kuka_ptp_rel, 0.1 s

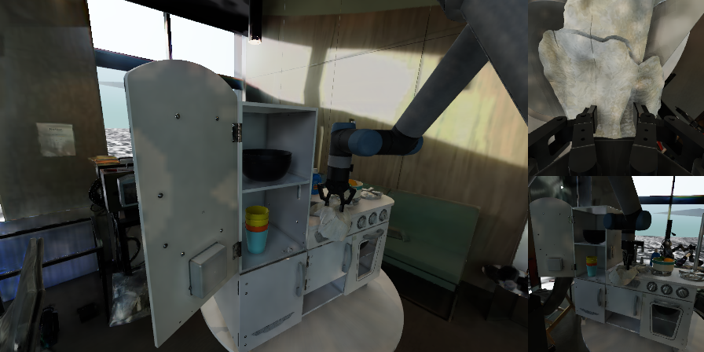R joints -208 -55 107 -142 -90 33, 576 -158 486, 0 1 -100, -88 -48 0, 37. Camera 150 491 776, 77 -59 -24, -60 -80 3

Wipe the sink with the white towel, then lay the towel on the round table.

GRIP(22.1)
